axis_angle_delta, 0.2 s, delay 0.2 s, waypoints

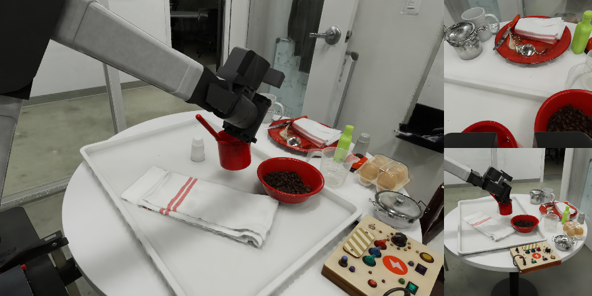R 539 -20 146, 82 23 -52, 19 -97 -14, 4. Camera 83 -366 449, 63 59 -50, 70 -71 4

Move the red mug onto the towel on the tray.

position: -3.5 -3.5 4.0; rotation: 0.05 -0.78 -0.62 6.6; gripper: 0.0
